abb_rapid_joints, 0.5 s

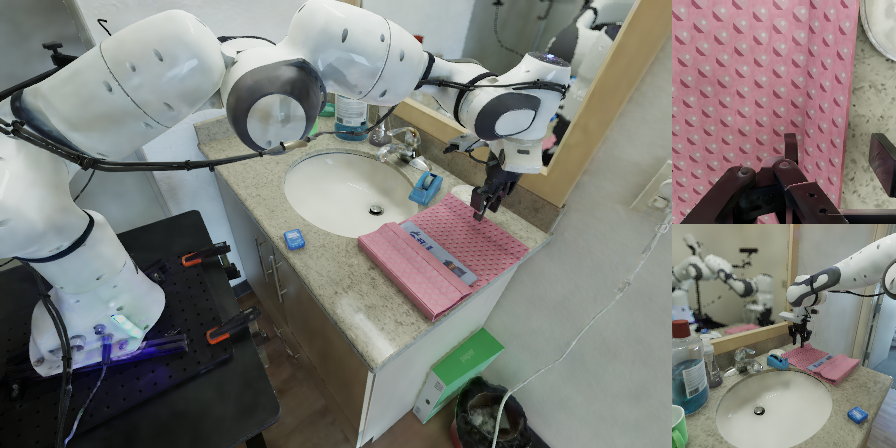R joints -11 65 -4 -48 3 114 72, 779 -169 53, 1 0 -100, 100 7 1, 50. Camera 171 -507 597, 36 62 -70, 86 -50 0
MoveAbsJ [-10.6,64.8,-3.5,-48.2,2.9,114.0,71.7], vmax, fine, tool0;
g_MoveTo 50.3;

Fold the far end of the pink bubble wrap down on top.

MoveAbsJ [-10.4,66.6,-3.5,-46.2,2.8,113.5,72.0], vmax, fine, tool0;
g_MoveTo 49.9;
